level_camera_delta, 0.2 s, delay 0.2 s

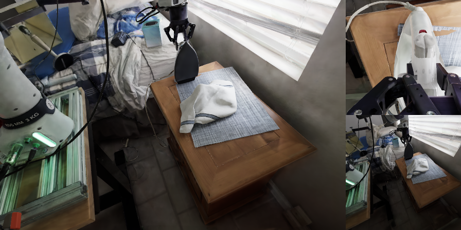R -9 381 750, -1 99 -17, 98 4 21, 36. Camera 531, -9 75 66, 99 12 0

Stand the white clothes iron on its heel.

R494517520481502496464
